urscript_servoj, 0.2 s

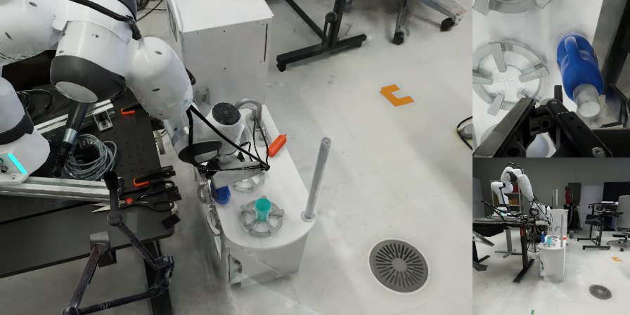R joints -35 61 20 -115 -35 166 -89, 508 -31 110, -3 20 -98, -99 -17 -1, 48. Camera 358 -840 1202, 15 62 -77, 97 -23 1
servoj([-0.6100, 1.0715, 0.3523, -2.0066, -0.6154, 2.9036, -1.5547])
rq_move(114)

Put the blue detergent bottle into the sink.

servoj([-0.6132, 1.0676, 0.3542, -2.0132, -0.6147, 2.9021, -1.5551])
rq_move(112)
